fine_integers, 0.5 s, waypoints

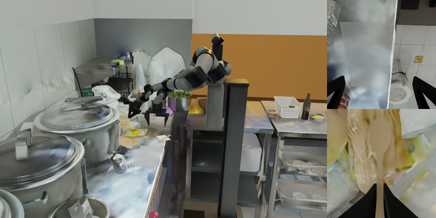R 593 -238 29, 52 20 -83, 51 -85 11, 8. L 307 196 168, 1 2 -100, -100 -4 -1, 89. Camera 19 1730 833, 15 -93 -34, -99 -16 0
59259,-23798,2919,-28376,-8414,-8932,847,30677,19614,16791,-22506,21603,58,8947

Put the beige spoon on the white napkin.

58679,-23989,5411,-28376,-8414,-8932,543,30677,19614,16791,-22506,21603,58,8931
